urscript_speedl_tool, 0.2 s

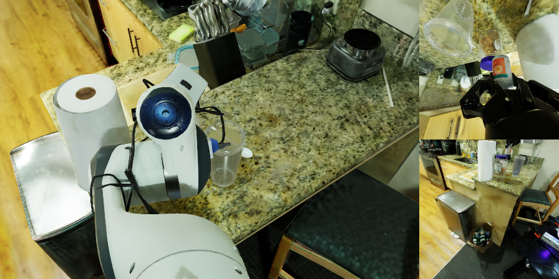R -103 570 563, -13 69 72, -98 0 -18, 51. Camera 824, -1 77 64, 100 1 0

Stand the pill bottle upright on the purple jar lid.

speedl(in_tool([-0.102, -0.024, 0.088, 0.03, 0.01, 0.02]), a=5)
rq_move(178)
